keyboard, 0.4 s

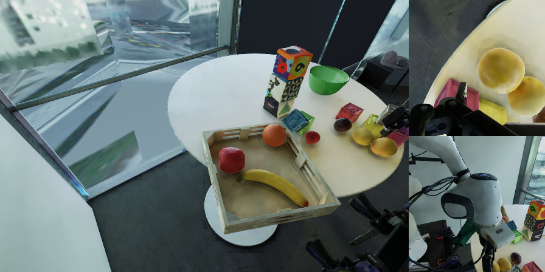R 564 411 400, 1 99 15, -100 0 9, 86. Camera 498, 0 72 70, 100 0 0

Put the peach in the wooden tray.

> r1
